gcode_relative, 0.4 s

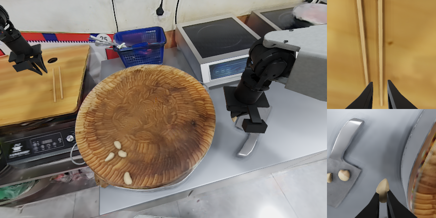R 468 -193 154, 1 0 -100, 1 100 0, 9. L 641 544 175, -1 0 -100, -50 87 0, 17. Camera 198 -15 555, 57 9 -81, 7 -100 -6

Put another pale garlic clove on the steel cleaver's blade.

T1 G91 G1 X33.1 Y-40.1 Z-24.4 A0.0 B0.1 C-7.7 S1.9
T2 G91 G1 X0.0 Y0.0 Z0.0 A0.0 B0.0 C0.0 S18.4
